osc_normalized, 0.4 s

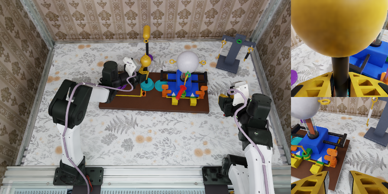R 265 -291 200, 87 23 -43, 25 -97 -1, 23. L 439 25 134, 47 -87 -16, -88 -48 3, 15. Camera -171 2 959, 50 3 -87, 0 -100 -3

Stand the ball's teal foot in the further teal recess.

[0.000, 0.000, 0.000, 0.000, 0.000, 0.000, 0.48, 0.000, -0.001, -0.068, 0.005, 0.014, -0.001, 1.00]
